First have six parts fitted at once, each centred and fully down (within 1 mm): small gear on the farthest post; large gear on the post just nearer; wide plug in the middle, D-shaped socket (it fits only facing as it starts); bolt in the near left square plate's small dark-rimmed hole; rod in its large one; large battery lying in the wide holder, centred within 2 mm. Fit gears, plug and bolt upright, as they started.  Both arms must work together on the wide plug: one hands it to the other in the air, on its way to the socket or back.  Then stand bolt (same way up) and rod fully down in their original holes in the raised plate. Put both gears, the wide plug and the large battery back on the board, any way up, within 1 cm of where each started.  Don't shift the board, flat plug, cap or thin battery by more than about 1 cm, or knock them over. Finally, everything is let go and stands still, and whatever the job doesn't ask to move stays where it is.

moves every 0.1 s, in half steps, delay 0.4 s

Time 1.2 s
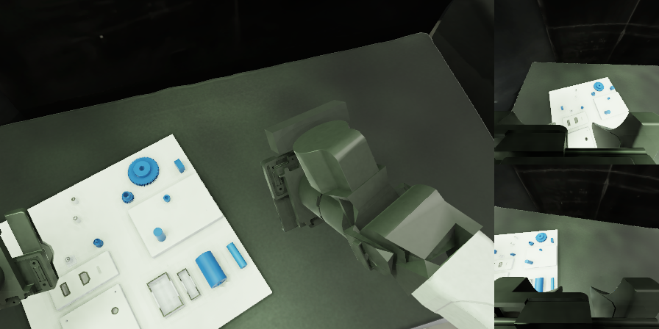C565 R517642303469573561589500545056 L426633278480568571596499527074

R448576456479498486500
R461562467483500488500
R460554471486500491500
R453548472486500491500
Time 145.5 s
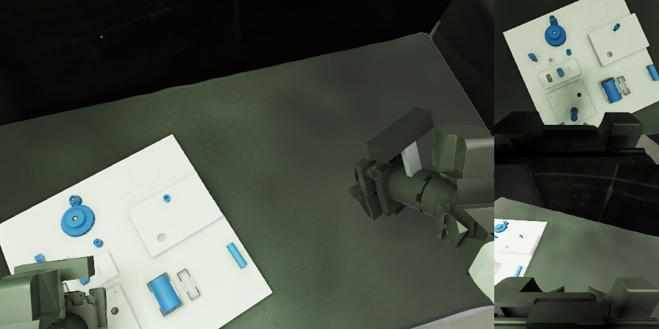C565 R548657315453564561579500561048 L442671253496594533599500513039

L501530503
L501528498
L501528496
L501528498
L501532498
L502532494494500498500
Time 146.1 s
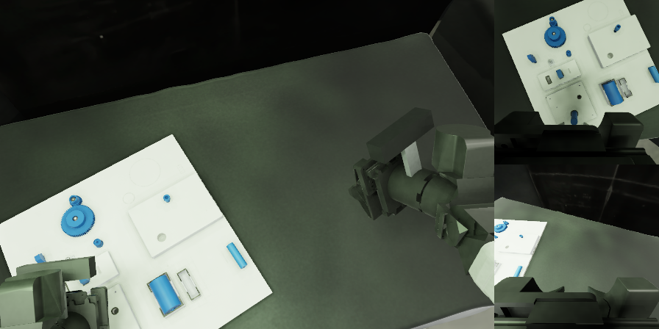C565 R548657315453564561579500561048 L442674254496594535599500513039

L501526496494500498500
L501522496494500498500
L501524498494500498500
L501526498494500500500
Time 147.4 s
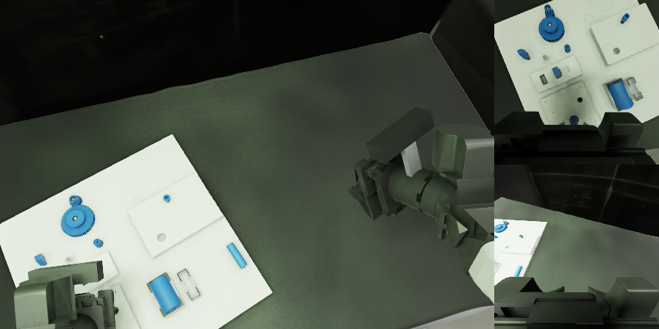C565 R548657315453564561579500561048 L442681254496594535599500513039

hold
hold
L500500500500500500461
L500500500500500500461
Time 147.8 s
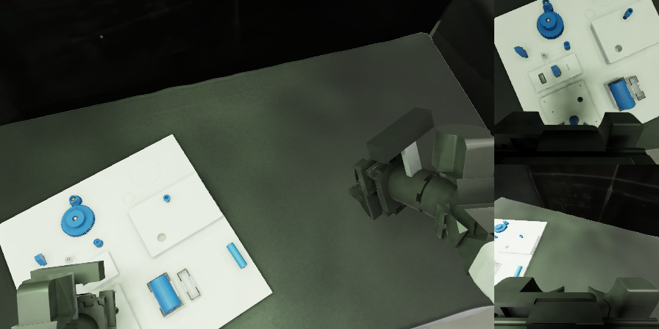C565 R548657315453564561579500561048 L442682254496594533599500513039

L500500500500500500476
L500500500500500500488
L500500500500500500488
L500500500500500500488
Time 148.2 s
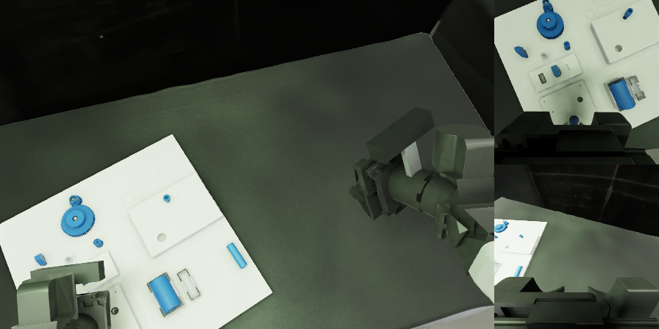C565 R548657315453564561579500561048 L442682254496594533599500513018

L500494500503500499490
L500488500504500499490
L502482501508500501490
L499474502510500501490
L500466500514500503490
L499462502516500502490
L499458502518500502490
L501458498516500502490
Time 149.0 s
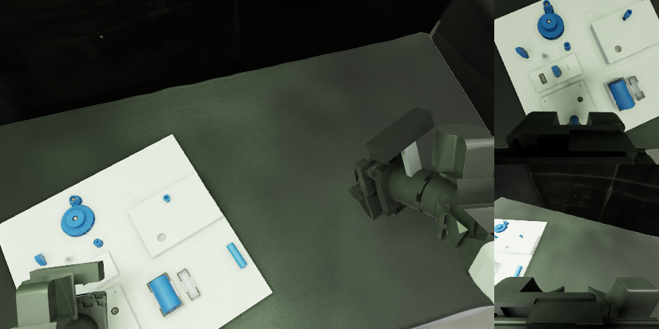C565 R548657315453564561579500561048 L442681254496594535599500513013

L501456496518500502490
L501454498520500503490
L510444519516504502490
L521438537510508501490
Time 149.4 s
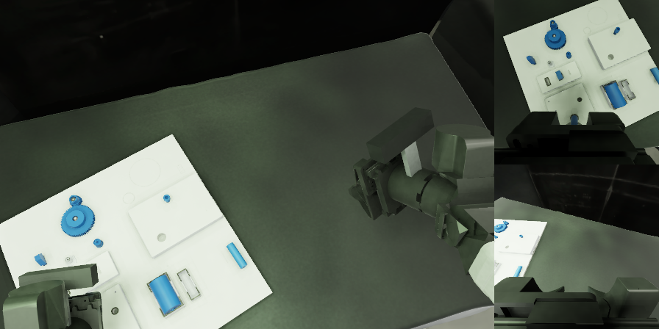C565 R548657315453564561579500561048 L442675255494590543599500513013

L529446568508510501490
L533454592515510501490
L534470595513510500490
L524476570511506500490
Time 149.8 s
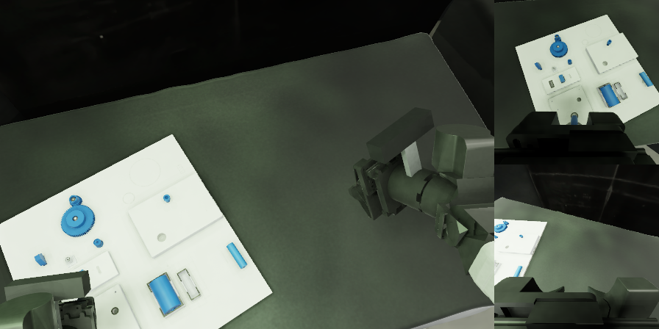C565 R548657315453564561579500561048 L442670255494587548599500512013

L524474575511506500490
L528472582513506500490
L535472598513510500490
L528472576513506500490
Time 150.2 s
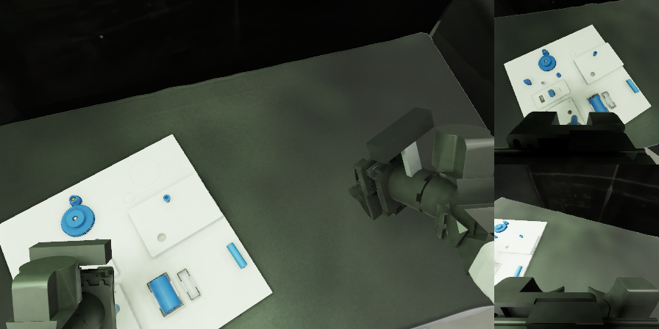C565 R548657315453564561579500561048 L448667266499586550600499504013

L528472576513506500490
L532474584513508500490
L537474598513510500490
L530476577511508500490
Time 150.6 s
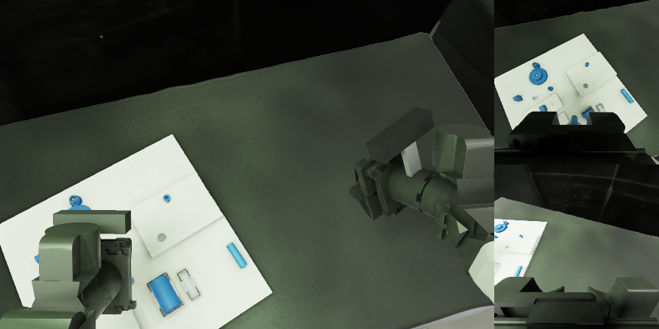C565 R548657315453564561579500561048 L452667277502585552600499499013

L525492562511508500490
L519504554511506500490
L520512550509508499490
L519510541506508500490
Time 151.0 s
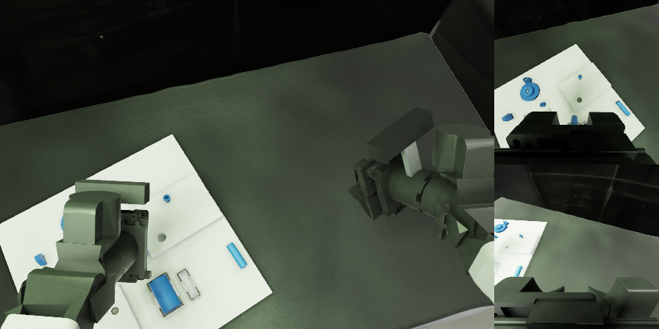C565 R548657315453564561579500561048 L457667288504584554600499494013

L519504536507506498490
L516494531509506499490
L514494526507504498490
L513496522507504498490
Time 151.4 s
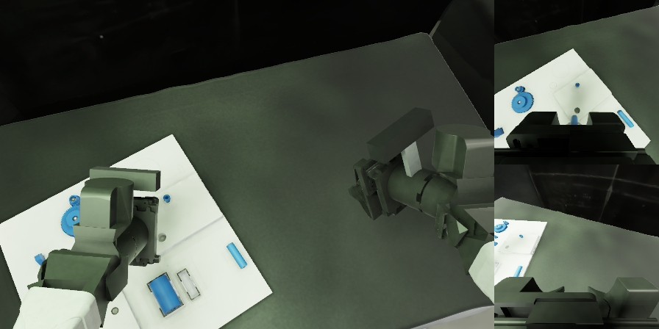C565 R548657315453564561579500561048 L459671294505583555600499492013

L513502517504504499490
L512506513
L512512508
L511512506
